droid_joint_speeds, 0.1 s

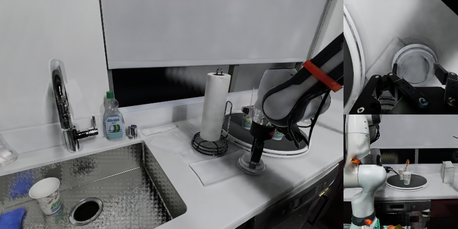R joints 11 12 -4 -139 1 152 -36, 489 55 35, 0 0 -100, -66 75 0, 74. Camera 131 538 441, 85 -34 -41, -36 -93 4

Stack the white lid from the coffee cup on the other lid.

[-0.02, 0.00, 0.02, -0.01, -0.01, 0.01, 0.01, 0.62]
